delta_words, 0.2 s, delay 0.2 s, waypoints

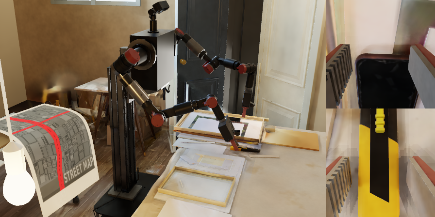R 387 832 1695, 48 87 -12, -24 0 -97, 38. L 499 784 2051, -9 100 3, -25 1 -97, 39. Base. Head 0 58. Camera 853, 0 34 94, 100 0 0

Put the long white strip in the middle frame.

R left 6 up 31 tipleft 1 open 1 L down 1 away 1 tipaway 0 open 1 B500500500
